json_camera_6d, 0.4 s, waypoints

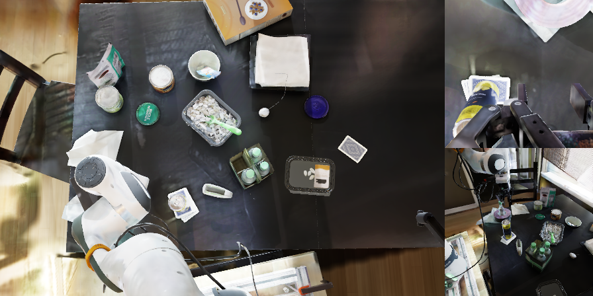R -273 115 1128, 1 19 98, -47 -86 17, 48. Camera 1352, 0 -18 -98
{"arm": {"position": [-0.273, 0.115, 1.128], "rotation": [-0.881, 0.467, -0.077, -0.473, -0.864, 0.172], "gripper": 0.048}}

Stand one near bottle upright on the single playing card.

{"arm": {"position": [-0.098, 0.097, 1.131], "rotation": [-0.872, 0.479, -0.096, -0.489, -0.856, 0.170], "gripper": 0.048}}
